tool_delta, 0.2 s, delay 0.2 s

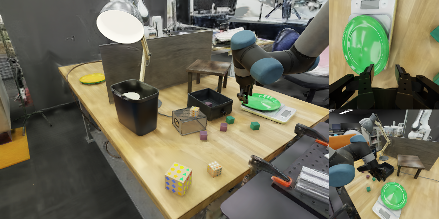R 346 372 774, 34 87 35, -54 48 -69, 39. Camera 466, -1 48 87, 100 2 0

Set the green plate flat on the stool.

R516504506506502514500
